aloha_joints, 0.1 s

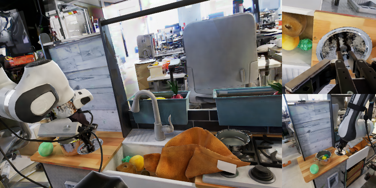R joints 13 50 -1 -115 20 183 -17, 624 103 77, 30 5 -95, -16 99 0, 16. Camera 171 -366 420, 86 41 -30, 37 -91 -18
[0.227, 0.868, -0.013, -2.014, 0.351, 3.199, -0.295, 0.18]

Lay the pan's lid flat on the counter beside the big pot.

[0.227, 0.875, -0.011, -2.011, 0.351, 3.204, -0.297, 0.00]
